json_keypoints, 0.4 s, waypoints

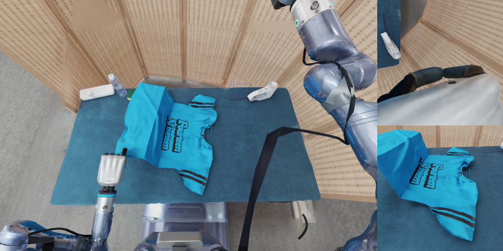R 708 -240 614, 63 -12 -77, 76 27 59, 0, tips 16 100 107, 1 106 146, -5 80 82, -21 79 76, -36 78 70. L 333 248 229, 59 -4 -81, 80 -9 59, 7, tips -12 98 115, 6 108 146, 12 75 84, 26 81 77, 40 82 66. Camera 227 -18 859, 37 0 -93, 2 -100 1
{"right": {"points": [631.7, -226.2, 705.7, 700.0, -242.7, 608.0, 715.2, -237.4, 619.8], "thumb": [15.7, 99.7, 106.9], "index": [1.3, 106.4, 145.7], "middle": [-5.5, 79.8, 82.3], "ring": [-21.3, 78.5, 76.1], "little": [-36.0, 78.3, 70.4]}, "left": {"points": [262.2, 252.3, 326.0, 344.0, 246.8, 237.4, 322.3, 249.2, 221.3], "thumb": [-11.8, 98.2, 114.8], "index": [5.9, 107.8, 145.5], "middle": [11.9, 74.7, 83.9], "ring": [25.8, 81.3, 76.7], "little": [40.4, 82.3, 66.2]}}

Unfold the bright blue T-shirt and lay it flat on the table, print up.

{"right": {"points": [631.8, -226.4, 706.1, 700.0, -242.9, 608.3, 715.3, -237.6, 620.1], "thumb": [15.7, 99.6, 107.3], "index": [1.3, 106.1, 145.5], "middle": [-5.4, 79.8, 82.2], "little": [-35.9, 78.4, 70.3]}, "left": {"points": [261.9, 261.8, 304.9, 334.9, 256.6, 209.3, 318.1, 258.3, 198.5], "thumb": [-11.7, 98.0, 115.4], "index": [5.9, 107.9, 145.6], "ring": [25.8, 81.2, 76.8]}}
